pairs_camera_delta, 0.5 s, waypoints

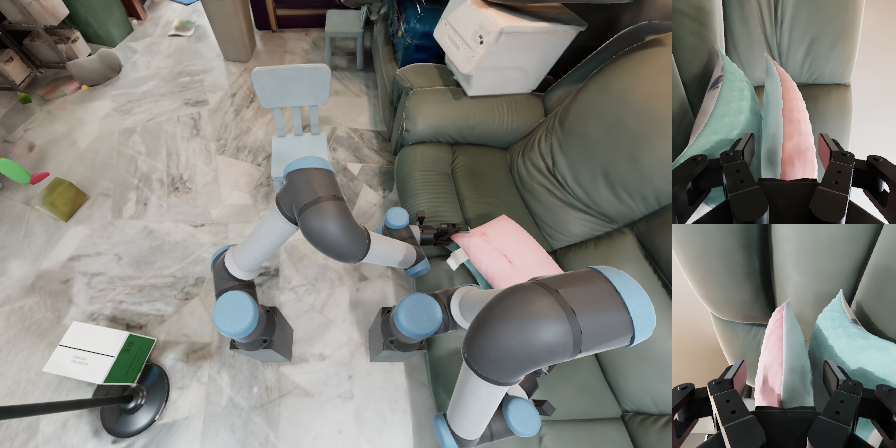R 605 361 848, 79 -53 30, 0 49 87, 68. L 447 37 1050, 100 -3 -5, -6 -49 -87, 58. Camera 1494, 0 -49 -87

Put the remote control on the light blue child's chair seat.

R: position x=+15 y=+28 z=-16 rotation rx=-0.2 ry=+0.0 rz=-0.2 grip=-1 | L: position x=-25 y=-25 z=+10 rotation rx=-0.1 ry=+0.3 rz=-0.2 grip=-1
